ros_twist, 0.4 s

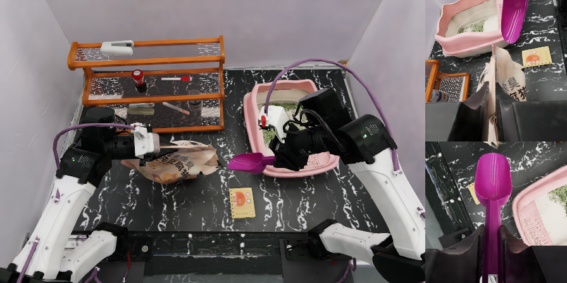R 164 -147 292, 23 60 -77, 93 -36 0, 20. L 198 116 289, 18 -95 -24, -94 -9 -34, 6. Camera -166 10 934, 51 1 -86, 0 -100 -1

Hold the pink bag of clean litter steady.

right_twist: {linear: {x: -0.001, y: 0.000, z: -0.001}, angular: {x: 0.00, y: 0.00, z: 0.00}}
right_gripper: {position: 0.000}
left_twist: {linear: {x: -0.007, y: -0.020, z: 0.009}, angular: {x: 0.05, y: -0.05, z: -0.08}}
left_gripper: {position: 0.000}
